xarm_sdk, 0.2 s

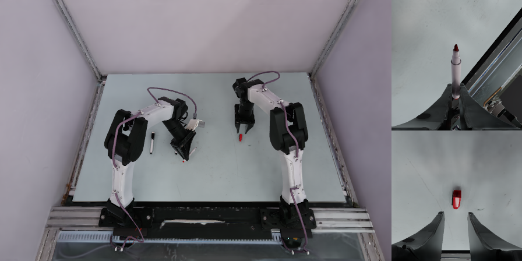R 377 -167 46, -1 0 -100, -8 -100 0, 31. L 237 78 71, -40 -49 -77, -48 -61 64, 8. Camera -178 5 974, 51 3 -86, 1 -100 -3
right.set_servo_cartesian([376.8, -167.2, 46.4, -179.9, 0.5, -4.8])
right.set_gripper_position(290)
left.set_servo_cartesian([237.5, 77.5, 71.2, 140.5, 0.6, -38.8])
left.set_gripper_position(71)

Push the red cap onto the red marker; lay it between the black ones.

right.set_servo_cartesian([377.2, -166.4, 45.8, -179.6, 0.3, -5.1])
right.set_gripper_position(303)
left.set_gripper_position(0)
